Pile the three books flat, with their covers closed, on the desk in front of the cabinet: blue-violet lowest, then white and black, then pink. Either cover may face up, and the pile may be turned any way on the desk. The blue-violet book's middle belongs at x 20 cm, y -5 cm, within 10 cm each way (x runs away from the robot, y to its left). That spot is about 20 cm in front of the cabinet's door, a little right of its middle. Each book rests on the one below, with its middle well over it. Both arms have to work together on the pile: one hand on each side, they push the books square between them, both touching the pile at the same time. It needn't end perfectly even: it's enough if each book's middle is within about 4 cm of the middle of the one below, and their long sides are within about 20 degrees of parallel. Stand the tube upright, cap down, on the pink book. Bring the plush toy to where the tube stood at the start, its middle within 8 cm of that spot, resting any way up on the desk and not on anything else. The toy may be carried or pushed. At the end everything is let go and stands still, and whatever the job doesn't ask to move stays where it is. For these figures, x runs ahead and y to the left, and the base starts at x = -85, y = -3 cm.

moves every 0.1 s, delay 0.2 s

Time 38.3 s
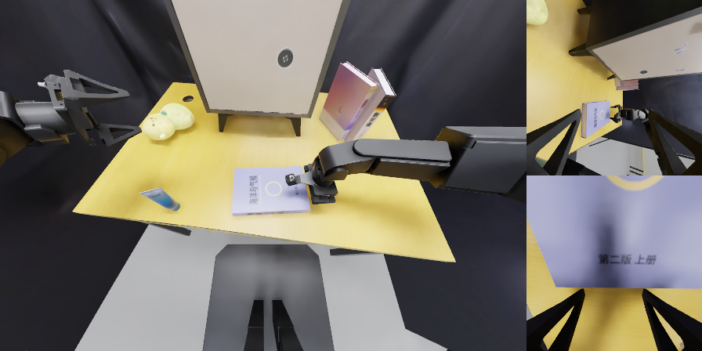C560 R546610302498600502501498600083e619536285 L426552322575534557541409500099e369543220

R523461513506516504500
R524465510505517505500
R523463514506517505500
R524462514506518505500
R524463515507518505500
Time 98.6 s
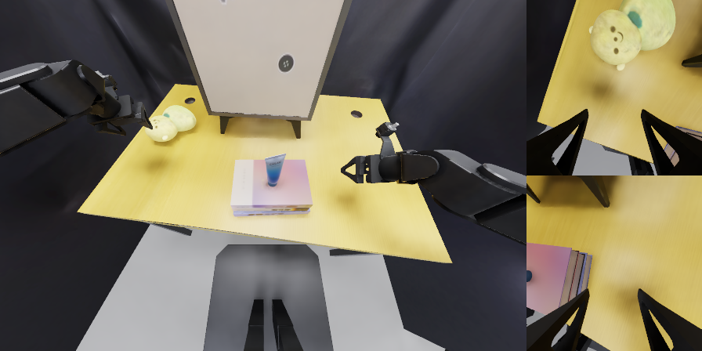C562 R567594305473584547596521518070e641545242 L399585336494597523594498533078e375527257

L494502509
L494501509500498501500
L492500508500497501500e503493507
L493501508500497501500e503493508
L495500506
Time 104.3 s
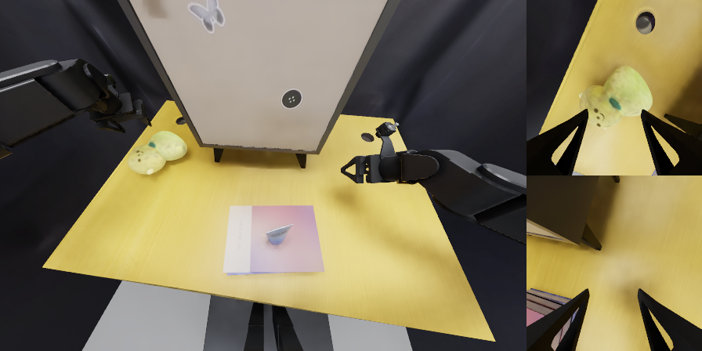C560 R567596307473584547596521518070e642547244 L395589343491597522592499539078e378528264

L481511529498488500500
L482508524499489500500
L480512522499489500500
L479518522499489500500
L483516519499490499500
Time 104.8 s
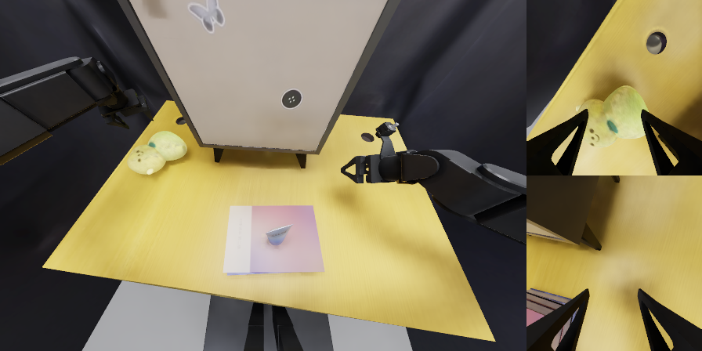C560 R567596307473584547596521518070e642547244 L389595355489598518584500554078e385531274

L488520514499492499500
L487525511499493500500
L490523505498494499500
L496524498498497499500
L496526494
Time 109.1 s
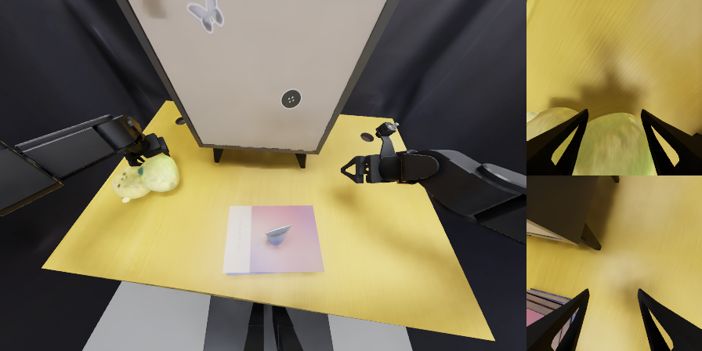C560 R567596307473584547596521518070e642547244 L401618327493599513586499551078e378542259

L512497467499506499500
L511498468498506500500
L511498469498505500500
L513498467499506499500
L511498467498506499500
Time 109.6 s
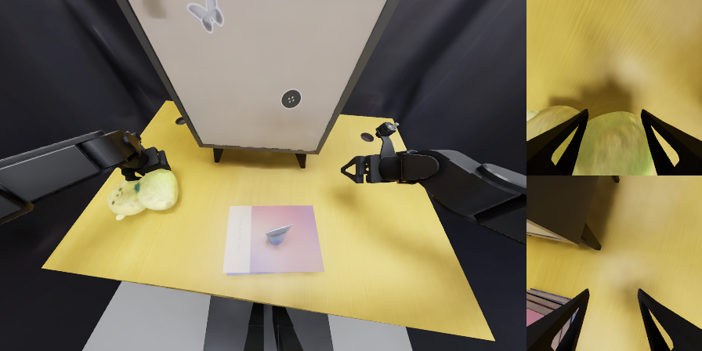C560 R567596307473584547596521518070e642547244 L407617313495599512589499545078e374539251

L510497467498505500500
L512497467499505500500
L512498468498505499500
L511497468498504499500
L511496467499503500500
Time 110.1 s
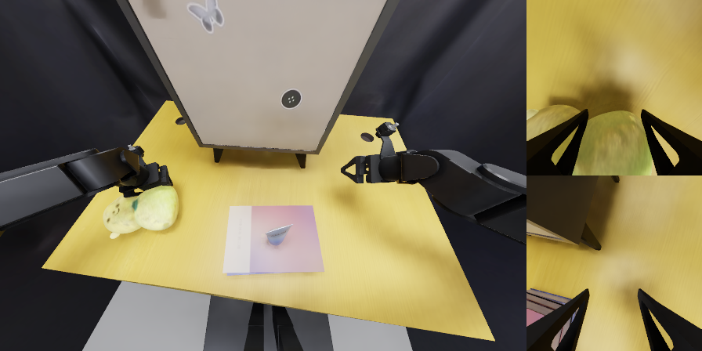C560 R567596307473584547596521518070e642547244 L413618297497600509593499537078e371538245

L510497470498503500500
L510497472498502499500
L508497476
L506497476
L506497481
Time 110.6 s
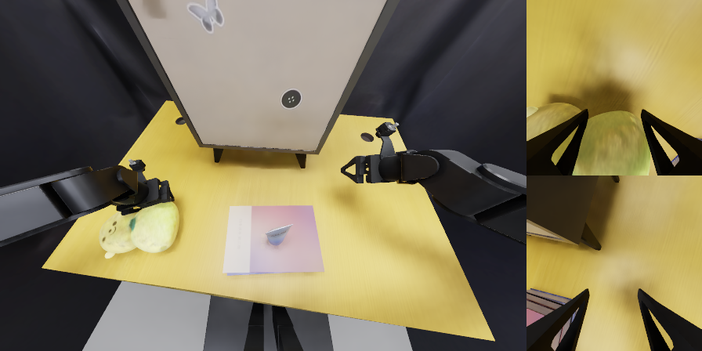C560 R567596307473584547596521518070e642547244 L418618284498600508594499535078e370537241

L504496485499501500500
L503497486
L501497489
L501498491
L501498492
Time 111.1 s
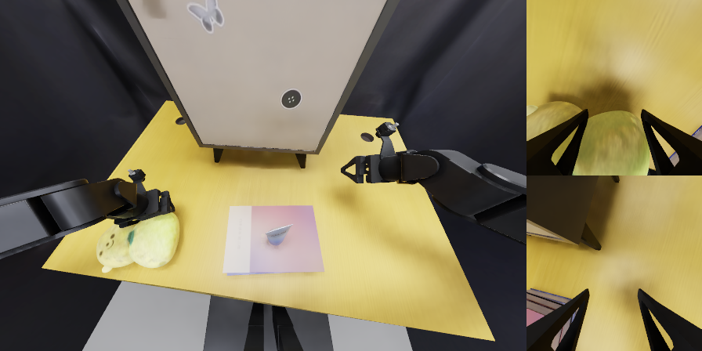C560 R567596307473584547596521518070e642547244 L421617277499600506594499534078e370537238

L501498491
L501497490
L500497491
L499497495
L498497497
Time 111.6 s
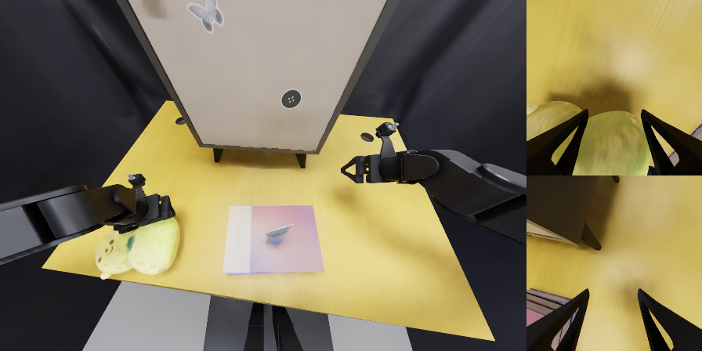C560 R567596307473584547596521518070e642547244 L422617274499600506594499534078e369537237

L498498498
L498498499
L498498499
L498498499
L499498499
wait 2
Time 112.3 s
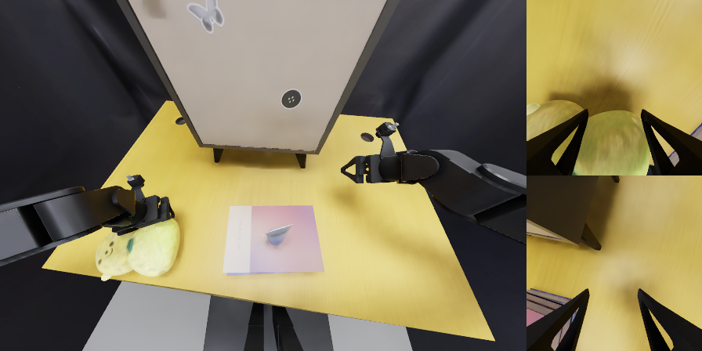C560 R567596307473584547596521518070e642547244 L421617274499600506594499534078e369536237

hold
L498495505
L496491509
L493481518
L491473525
L491464527503500501500
L492460524
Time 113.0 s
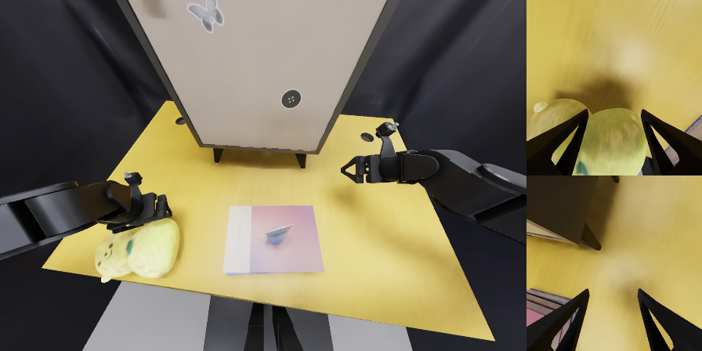C560 R567596307473584547596521518070e642547244 L420612276499600503594499534078e369533237

L493463522504500501500
L496470517504500501500
L499483510
L500491508
L500496504
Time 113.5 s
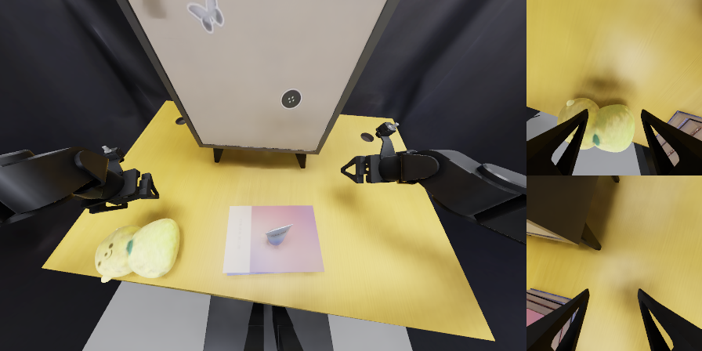C560 R567596307473584547596521518070e642547244 L418598283499600505594500534078e368526238

L499496505
L499495505
L499495505
L499496505
L500498502
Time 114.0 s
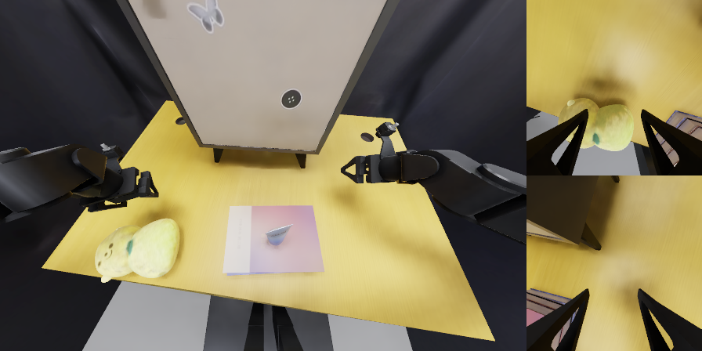C560 R567596307473584547596521518070e642547244 L417598284498600505594500534078e368526238

hold
hold
hold
hold
hold
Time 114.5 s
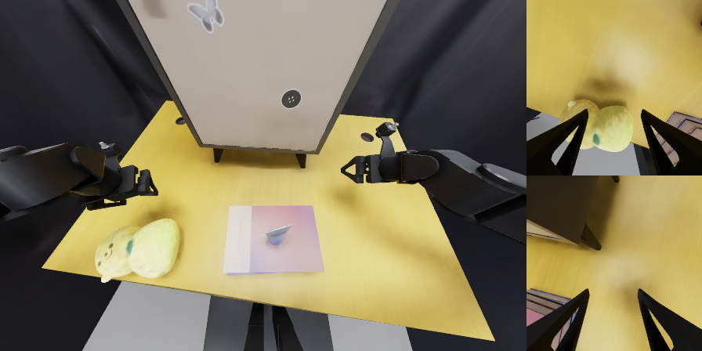C560 R567596307473584547596521518070e642547244 L417597284498600506594500534078e368526238

hold
hold
hold
hold
hold
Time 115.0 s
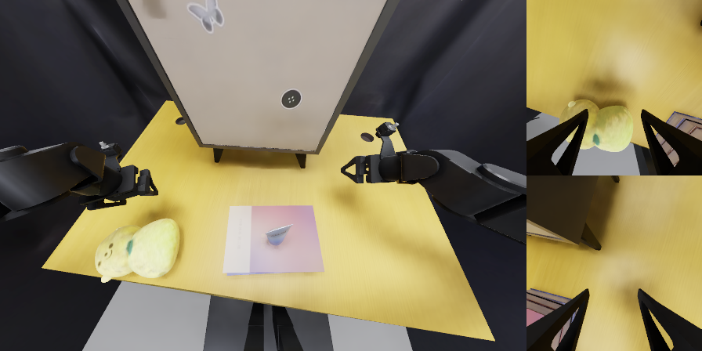C560 R567596307473584547596521518070e642547244 L417597284498600506594500534078e368525238

hold
hold
hold
hold
hold
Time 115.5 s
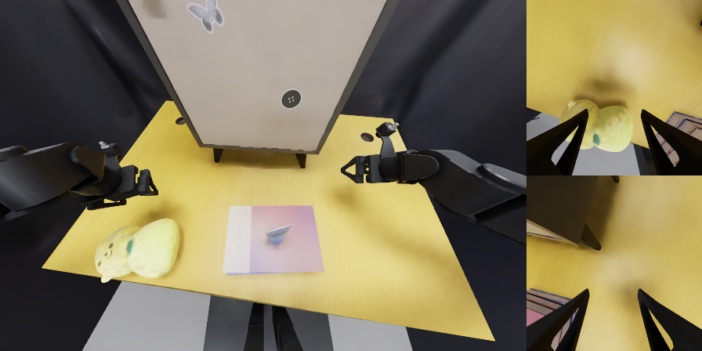C560 R567596307473584547596521518070e642547244 L417597284498600506594500534078e368525238

done
